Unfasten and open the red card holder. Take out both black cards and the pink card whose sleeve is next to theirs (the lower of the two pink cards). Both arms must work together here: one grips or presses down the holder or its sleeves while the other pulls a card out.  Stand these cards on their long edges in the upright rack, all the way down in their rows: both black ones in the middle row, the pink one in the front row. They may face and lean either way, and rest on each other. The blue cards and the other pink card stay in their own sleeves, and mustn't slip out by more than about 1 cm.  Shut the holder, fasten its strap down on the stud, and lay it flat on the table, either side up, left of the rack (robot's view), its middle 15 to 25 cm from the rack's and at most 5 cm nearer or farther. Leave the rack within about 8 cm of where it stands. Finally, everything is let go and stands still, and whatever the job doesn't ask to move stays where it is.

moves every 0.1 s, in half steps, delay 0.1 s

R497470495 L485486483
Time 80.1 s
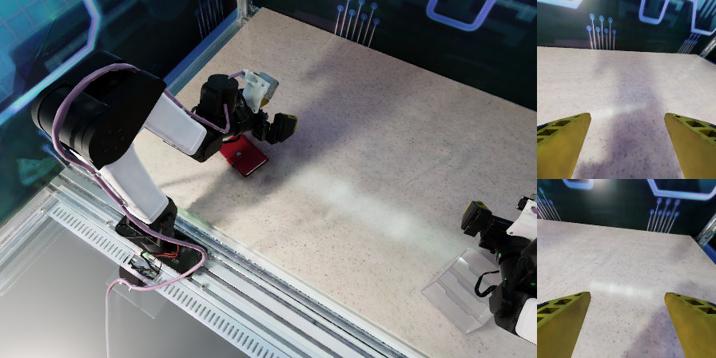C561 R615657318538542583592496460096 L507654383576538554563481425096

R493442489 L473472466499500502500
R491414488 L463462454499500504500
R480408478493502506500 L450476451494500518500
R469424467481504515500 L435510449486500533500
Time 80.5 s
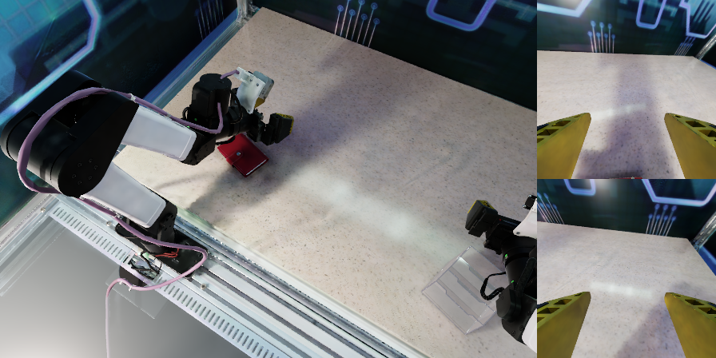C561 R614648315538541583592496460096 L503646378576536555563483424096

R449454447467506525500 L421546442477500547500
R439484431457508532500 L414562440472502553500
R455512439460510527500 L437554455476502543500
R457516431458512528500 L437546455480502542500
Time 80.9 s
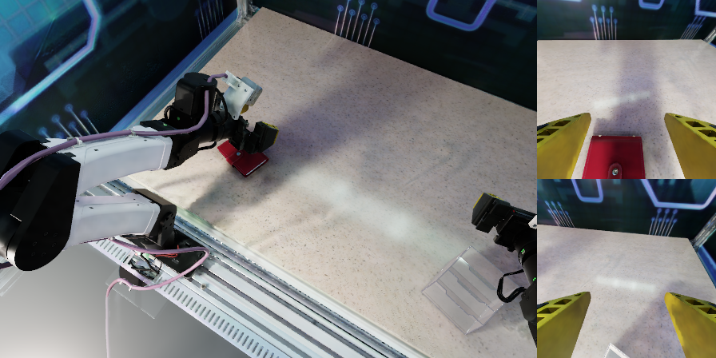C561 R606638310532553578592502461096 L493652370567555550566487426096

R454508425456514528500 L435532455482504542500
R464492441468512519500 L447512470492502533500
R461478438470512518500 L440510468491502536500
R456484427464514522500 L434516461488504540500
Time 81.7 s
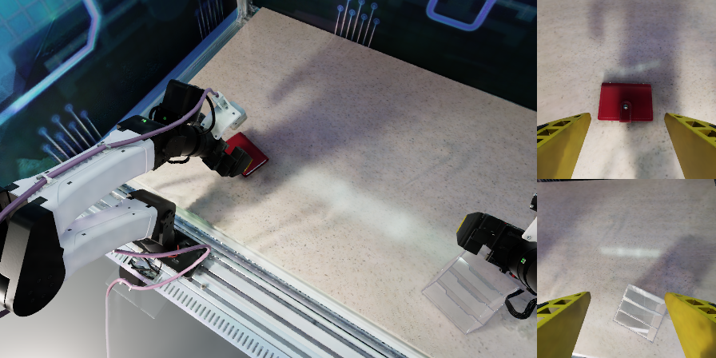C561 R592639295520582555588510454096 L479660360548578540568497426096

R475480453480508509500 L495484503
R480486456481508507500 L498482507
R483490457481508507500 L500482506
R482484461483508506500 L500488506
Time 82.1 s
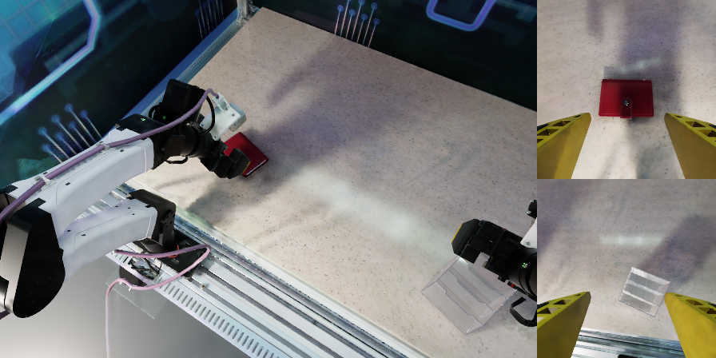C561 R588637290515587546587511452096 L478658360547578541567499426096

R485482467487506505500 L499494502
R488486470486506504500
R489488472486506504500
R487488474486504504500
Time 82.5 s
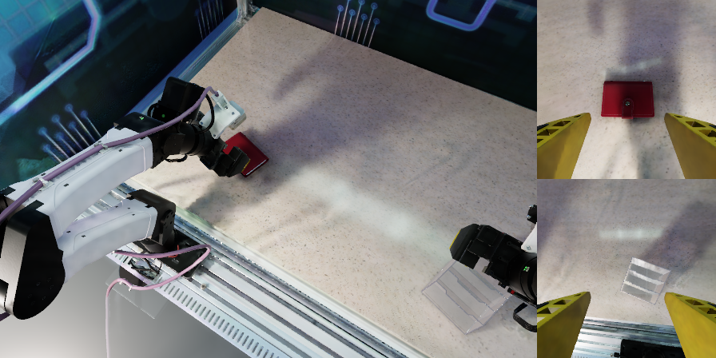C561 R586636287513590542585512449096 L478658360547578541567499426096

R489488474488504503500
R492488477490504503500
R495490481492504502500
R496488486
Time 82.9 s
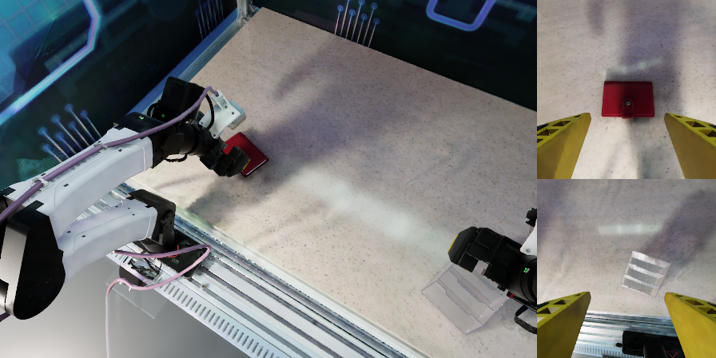C561 R584636285511592538584511448096 L478658360547578541567499426096

R497490490
R498490492
R498488492
R498490494
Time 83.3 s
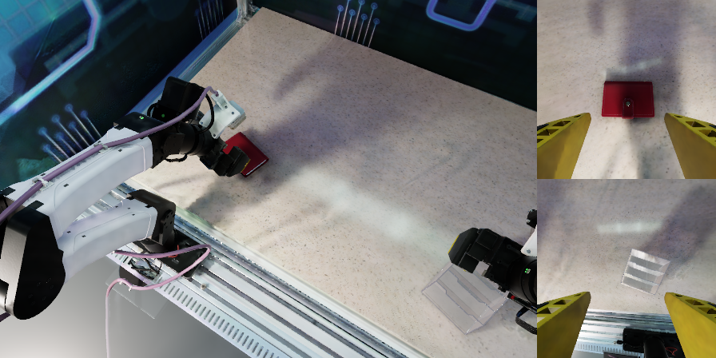C561 R584635284511592537584512447096 L478658360547578541567499426096

R500496494
R501500496
R503502497
hold
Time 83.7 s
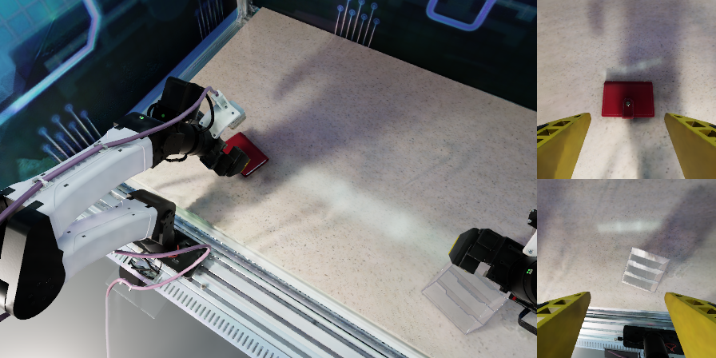C561 R584634283510593536584511447096 L478658360547578541567499426096

hold
hold
hold
hold
hold
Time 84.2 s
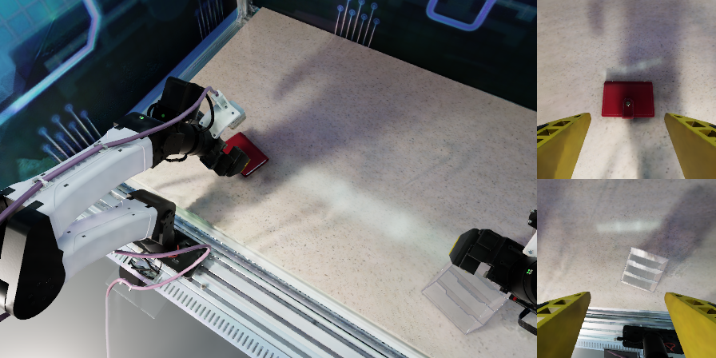C561 R584634283511593536584511447096 L478658360547578541567499426096

L508518506505500497460
L513534509511500493460
L513542511511500493460
L512552505507500494480
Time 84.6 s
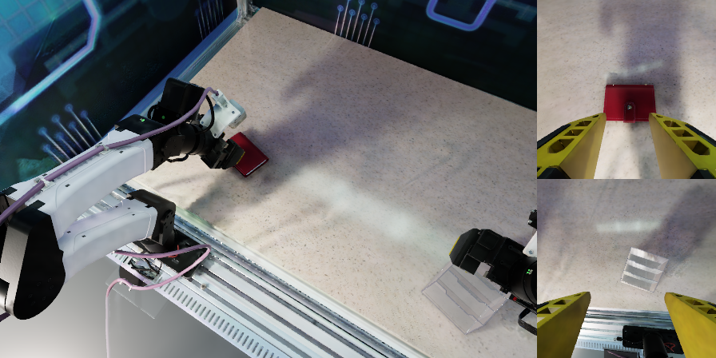C561 R584634283511593536584511447096 L478660362548575545567501426042

L513542509507500494490
L512538507505500497500
L511532503
L508528500500500500500
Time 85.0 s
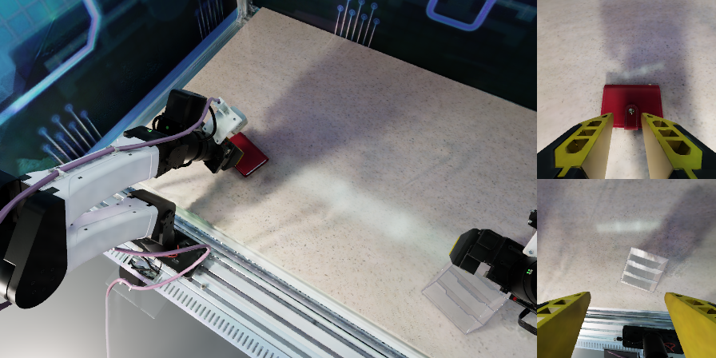C561 R584634283511593536584511447096 L479664363549574546567502426037

L505530497494500502500
L504532493492500502500
L503534489490500503500
L504530491491500504500
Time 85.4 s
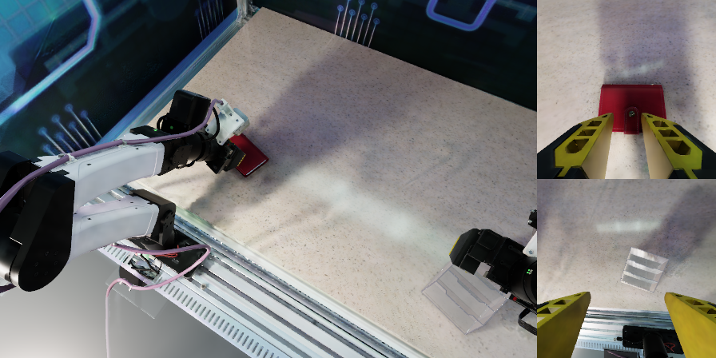C561 R584634283511593536584511447096 L480667364548576544567501426037

L504528491491500504500
L502522493492500502500
L503512495
L503508497
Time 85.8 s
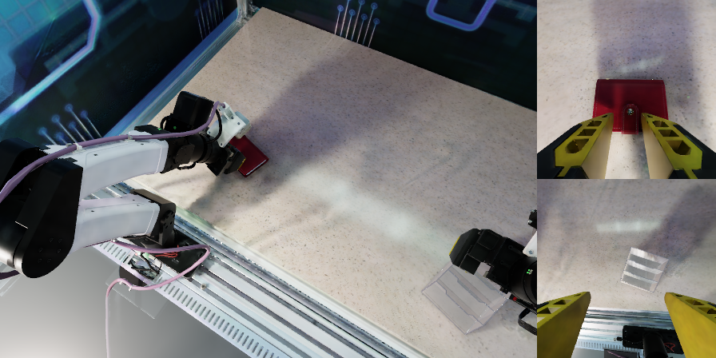C561 R584634283511593536584511447096 L480669363547578541567499426037

L505506497
L505506497
L503508497
L501508498
L501508496
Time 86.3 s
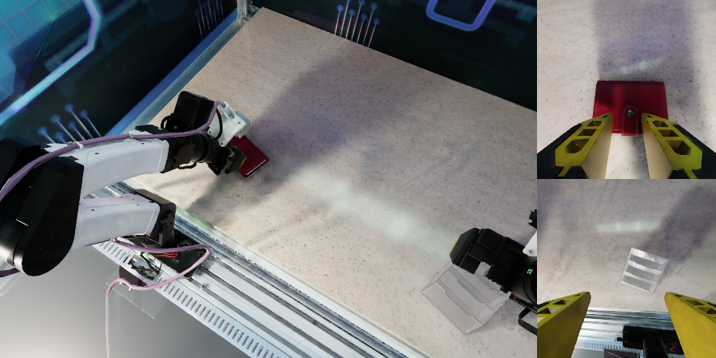C561 R584634283511592537584511447096 L480669363547578542567499426037

L498506494
L498506494
L497508495
L497508495
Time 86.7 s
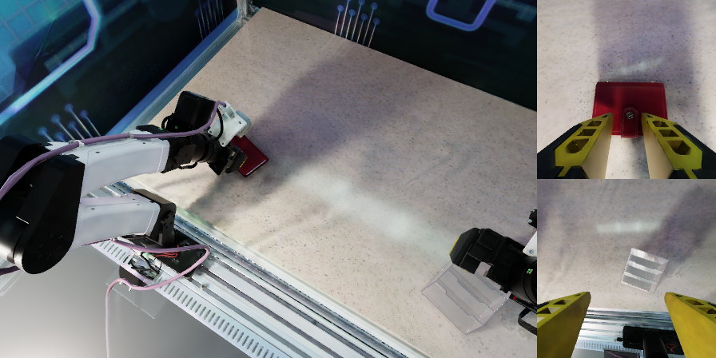C561 R584634283511592537584511447096 L481669363547578542567499426037

L497506495
L497504497
hold
hold
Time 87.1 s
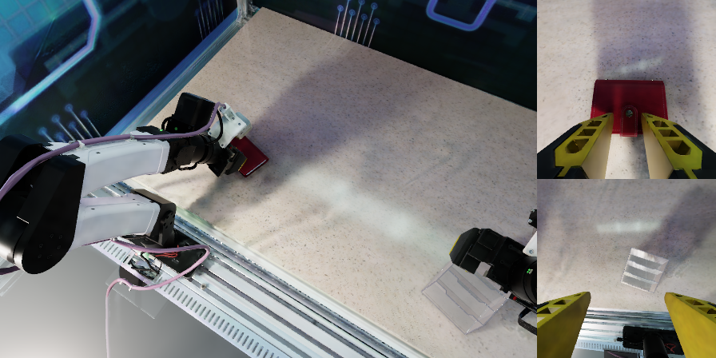C561 R584634283511592537584511447096 L480670363547578541567499426037

L500500500501500502494
L500500500501500502494
L500500500500500500488
L500500500500500500488
L500500500500500500488
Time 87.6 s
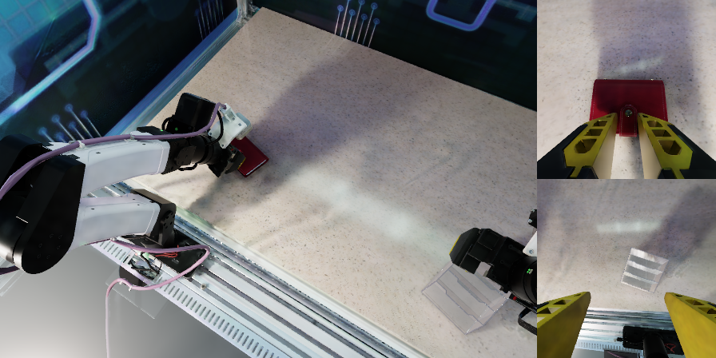C561 R584634283511592537584511447096 L480670363547578541567499426022

L500500500500500500488
L500500500500500500490
L500500500500500500491
L500500500500500500494
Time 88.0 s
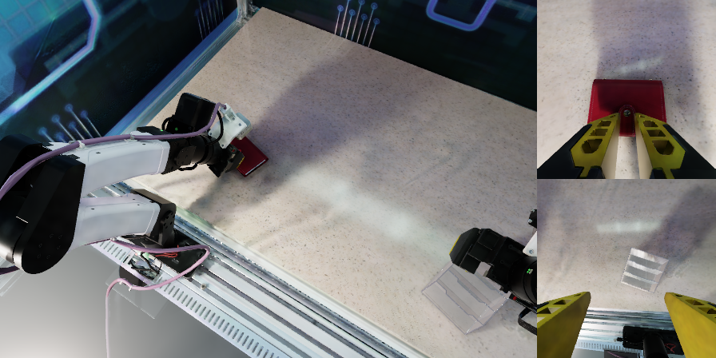C561 R584634283511592537584511447096 L480670363547578541567499426020

L500500500500500500504
hold
hold
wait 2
R486512518502498508460 L500484500
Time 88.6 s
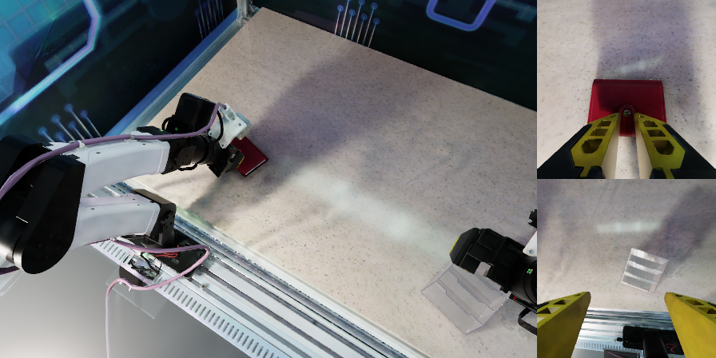C561 R584634283511592537584511447096 L480670363547578541567499426020

R473522538502496516460 L500468500
R460530554505494526460 L510456497500504500500
R449530565506494531460 L519446501500508500500
R443528568511494534460 L538446503501524498500
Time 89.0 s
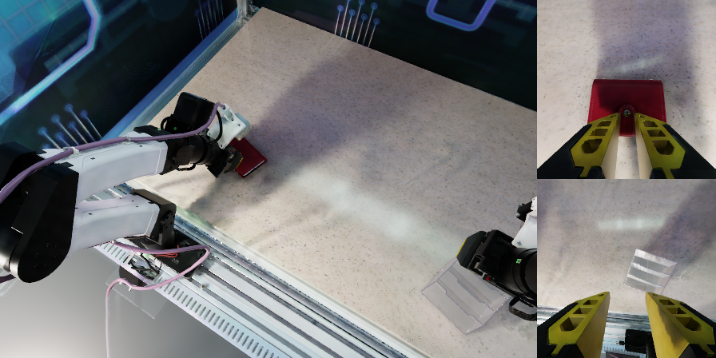C561 R581640290504594535584516448019 L481667362547579540566499425020

R440526571512496536473 L549456500503538497500
R440526569512496538489 L562468492501552498500
R438524572512496538500 L574478483501560498500
R438524570513494540500 L580476483502564493500
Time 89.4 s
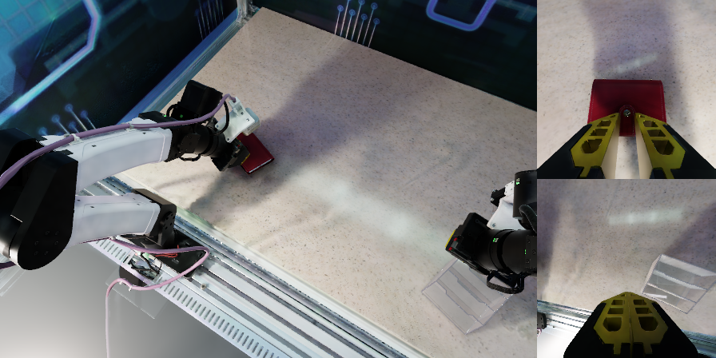C561 R576645298492593537582527450000 L487666361551581531553499415020

R436522570511494541500 L585472484504566491500
R436522570511494541500 L586468488506566490500
R434520571511494541500 L588468488505568488500
R434518571513494540500 L585468484503568489500
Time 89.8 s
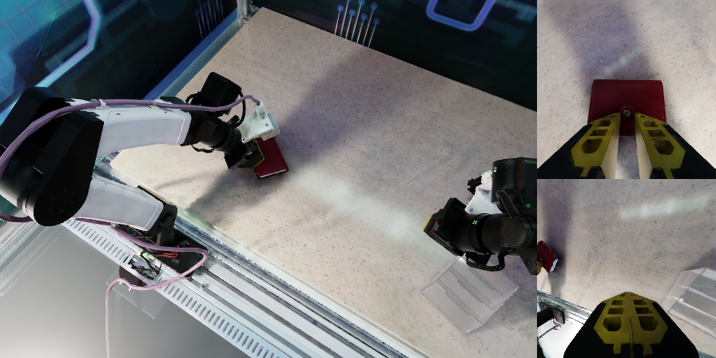C561 R569651308477590538578540452000 L497665359557581515527498404020

R434516573513494540500 L582474481501568489500
R434516573511494541500 L580476475499566490500
R434514571511492541500 L577478472499566490500
R434510573513492540500 L575478470498566492500
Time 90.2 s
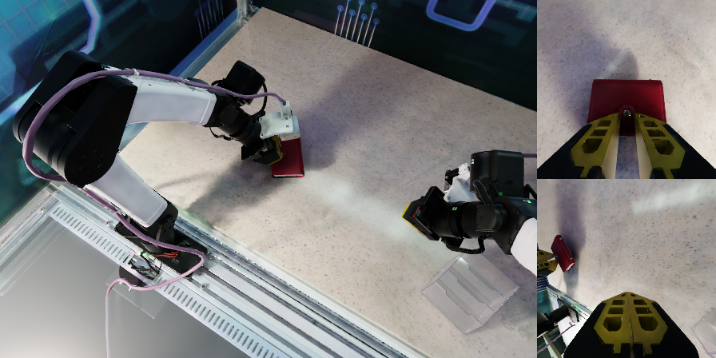C561 R562659316464585538572552454000 L509665358560580499499499400020

R436502579515492542500 L572480469496566493500
R435498583515492542500 L570480467494566493500
R436494587515492542500 L567484464492566494500
R435494585515492542500 L556488463490564494500
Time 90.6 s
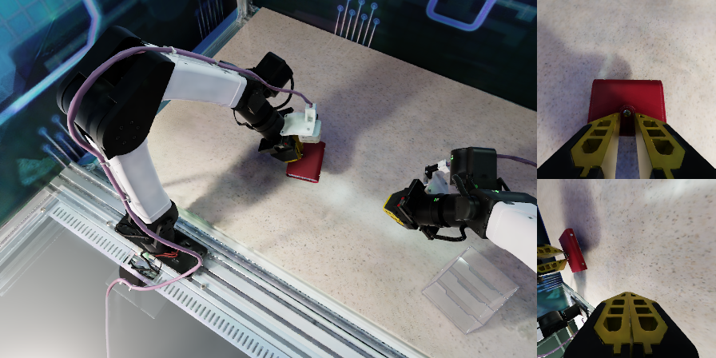C561 R556665325451578539565562456000 L520664357557580483470501405020

R434494581515492542500 L548492461490562494500
R431492570513494534500 L531502461488546495500
R429488560511494526500 L517512462486530495500
R425484555511494518500 L507518465486520495500
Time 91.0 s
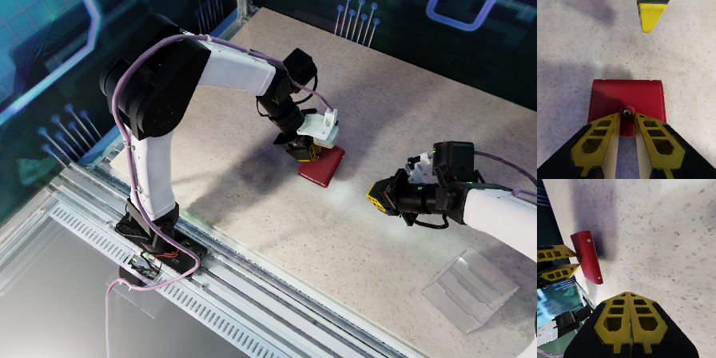C561 R548669335441570540557571459000 L526667355552581472450502413020

R428486556510496516500 L505518472486514495500
R435492550507498513500 L504516476486510495500
R446496545505500511500 L504514476488508495500
R462492537504500509500 L505510478488508493500
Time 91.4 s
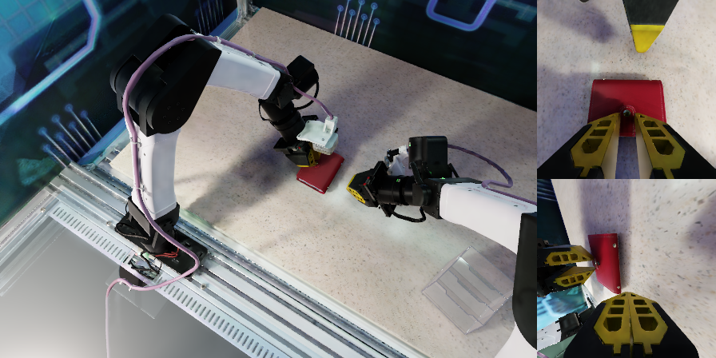C561 R540671339438567540555574462000 L526669355551581470449501414020

R470492535504500507500 L505508478488508495500
R473494532503502505500 L503508479489508497500
R472496528 L503508479489508497500
R475502523 L501506479489508497500
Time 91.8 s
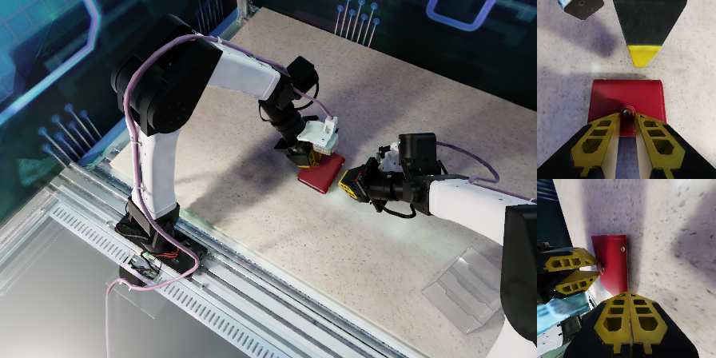C561 R537671342438567541554575462000 L527669355552580470448501414020

R481504522 L501506479489508497500
R487502520 L499506482491506498500
R487502520 L498502486494504500500
R486502518 L499502488494502500500
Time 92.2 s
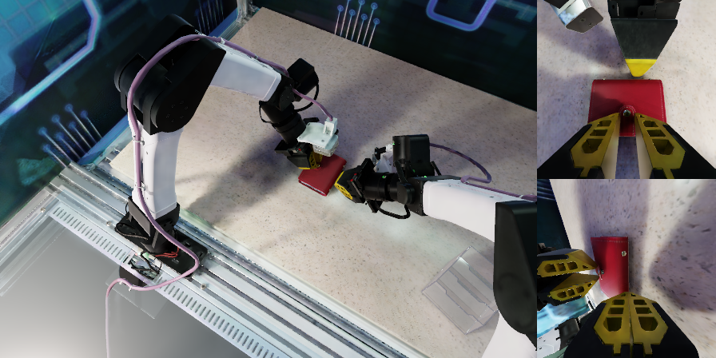C561 R536673343438567541554574461000 L527670353552578467446500416020

R486502516 L499502490
R486502516 L499502490
R486502516 L499502490
R486502516 L499502490
R486500516 L499502490
R486500516503498503500 L499502490
R484498517503498505500 L499502490
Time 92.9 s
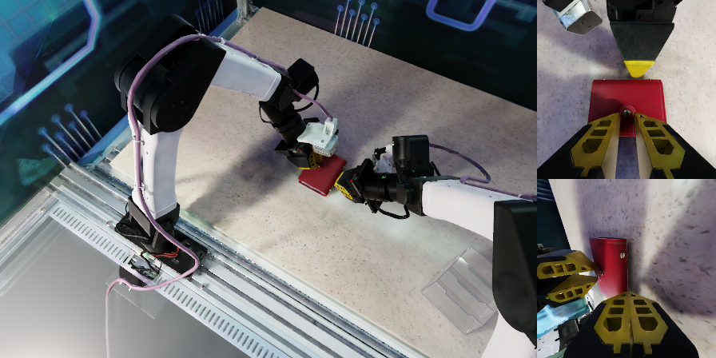C561 R536674343438567541554574461000 L527670353552578467446500416020

R486498516505498505500 L499502490
R484494517505498505500 L497502490
R484492517505498505500 L497502490
R485492514505498503500 L499502490
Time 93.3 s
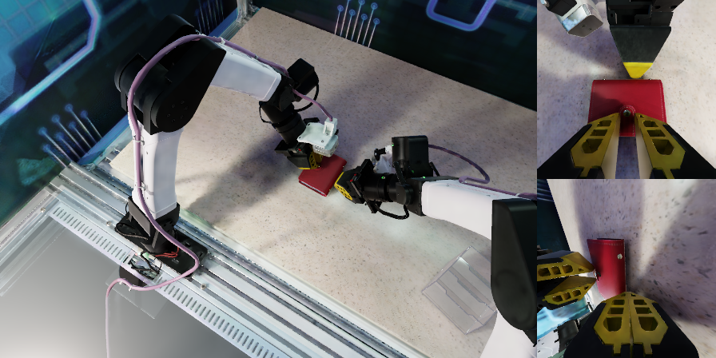C561 R536675343438567541554574460000 L527670353552578467446500416020

R485492514505496503500 L499502490
R496488509505496503500 L497502490
R505484503505494503500 L497502490
R511474501505492503500 L497502490
R513462501505492503500 L497502490
R503452505503492505500 L497502490
R497442513503494505500 L498502492
R491444515504494507500 L496502493
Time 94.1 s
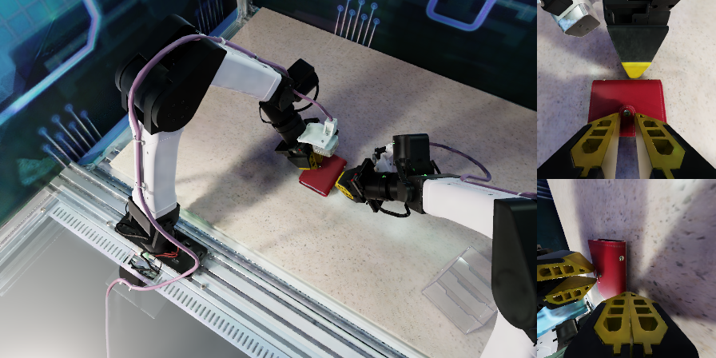C561 R537674343438568539556573460000 L527670353553578466446500416020

R486446518506494507500 L496502493
R485450522510496508500 L497502495
R482450527510496508500 L497502495
R478454528510496508500 L497502495
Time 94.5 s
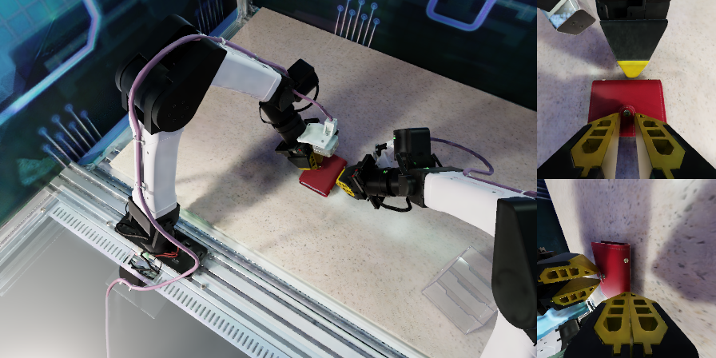C561 R537671346438568540555573461000 L528670353553577465445500416020

R479466514504496507500 L495502497
R484480502502496506500 L495502497
R489486497500498506500 L495502497
R493488498498498507500 L496502499
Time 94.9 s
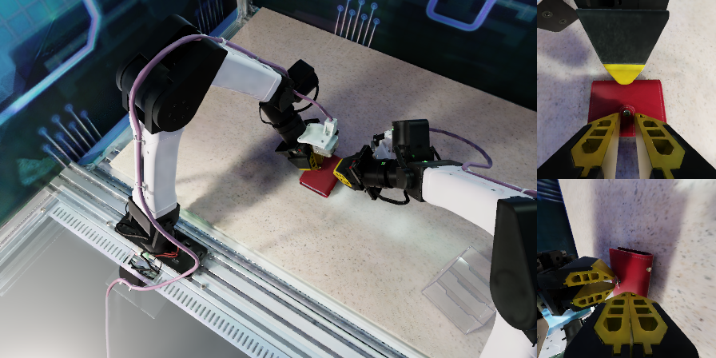C561 R535668348438566542555575464000 L528670352553577465445499416020

R493488496497498505500 L496502499
R493488496497496505500 L496502499
R493490496497496505500 L496502499
R495490495 L496502499
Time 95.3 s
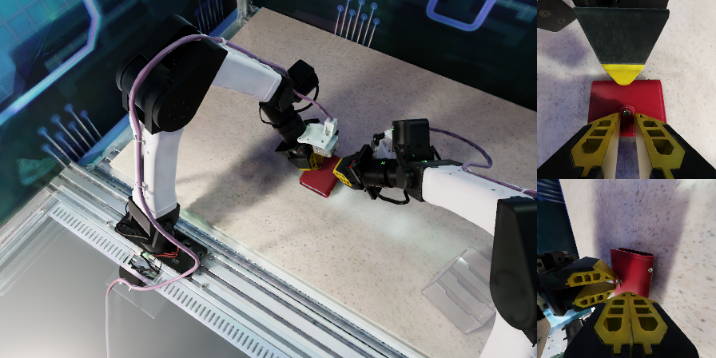C561 R535667348437565542555576464000 L528670352553577465445499416020

R496496493 L496502499
R498500492 L496502499
R500500494 L496502499
L496502499
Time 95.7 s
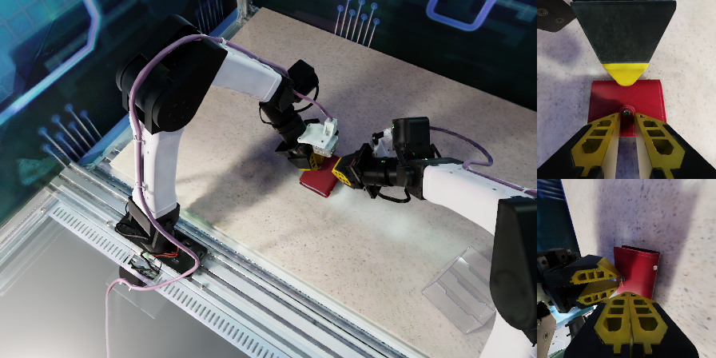C561 R534667347435565540554576463000 L528670352553577464445499416020

L496502499
L496502499
L496502499
L496502499
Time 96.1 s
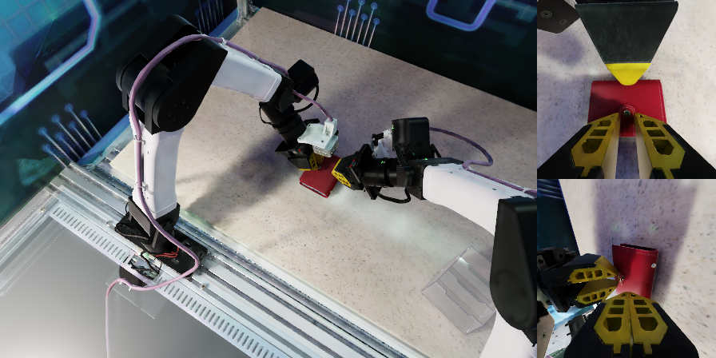C561 R534667347435565539554576463000 L528670352553577464445499416020

L496502499
L496502499
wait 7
R499506502
R499512504502498499500
R499514504
R499520504
R497526505
R497532505
R497538505
